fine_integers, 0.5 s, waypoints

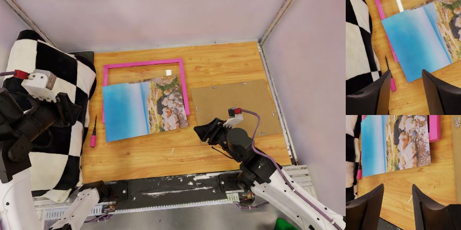R 218 -127 166, 77 45 -45, 0 -71 -70, 40. L 285 297 336, 78 -22 -59, -27 -96 0, 44. Camera 59 -8 844, 32 -2 -95, -8 -100 -1
21821,-12663,16598,-21702,4189,-10299,3973,28488,29710,33594,26722,-3611,13576,4350

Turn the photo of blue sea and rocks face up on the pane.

done
